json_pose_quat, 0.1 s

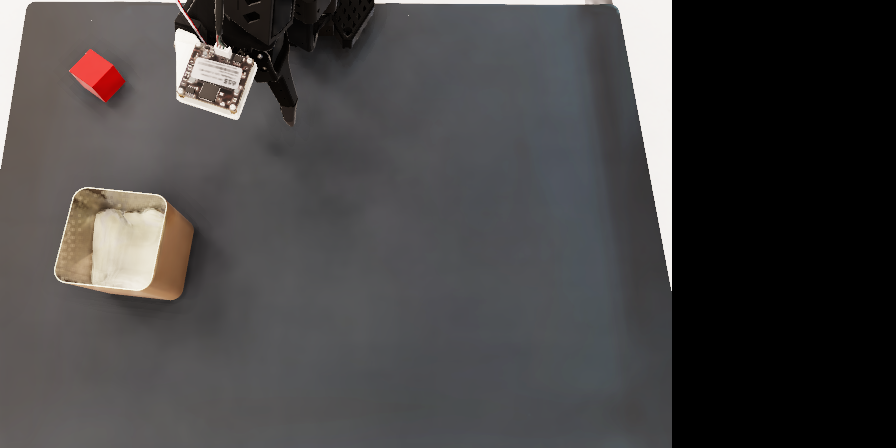R 67 105 55, 17 22 -96, 95 -29 10, 50. Camera -2 314 439, -3 -24 -97, -100 1 3
{"arm": {"position": [0.067, 0.105, 0.055], "rotation": [0.036, -0.792, -0.595, -0.135], "gripper": 0.050}}

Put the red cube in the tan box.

{"arm": {"position": [0.099, 0.100, 0.058], "rotation": [0.013, -0.813, -0.571, -0.117]}}
